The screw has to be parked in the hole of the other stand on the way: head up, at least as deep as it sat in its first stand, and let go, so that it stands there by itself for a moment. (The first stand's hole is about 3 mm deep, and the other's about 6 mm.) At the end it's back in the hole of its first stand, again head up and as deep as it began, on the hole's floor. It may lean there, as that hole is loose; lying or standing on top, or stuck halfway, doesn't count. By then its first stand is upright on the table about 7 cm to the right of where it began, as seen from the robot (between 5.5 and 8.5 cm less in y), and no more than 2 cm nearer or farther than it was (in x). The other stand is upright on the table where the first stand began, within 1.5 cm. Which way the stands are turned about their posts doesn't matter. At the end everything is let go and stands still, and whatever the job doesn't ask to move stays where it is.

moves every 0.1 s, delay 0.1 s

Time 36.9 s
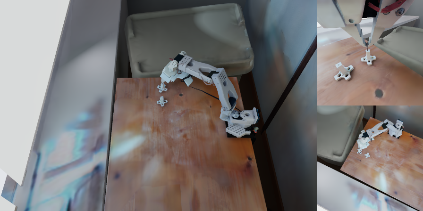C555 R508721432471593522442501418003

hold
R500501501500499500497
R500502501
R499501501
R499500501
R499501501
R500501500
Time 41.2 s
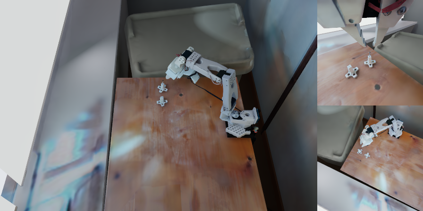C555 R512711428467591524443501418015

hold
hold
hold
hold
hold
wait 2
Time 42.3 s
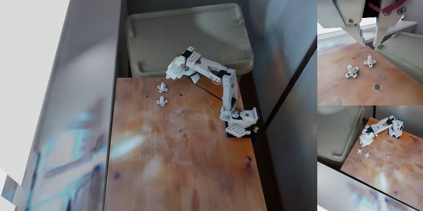C555 R512711428467591524443501418015

done
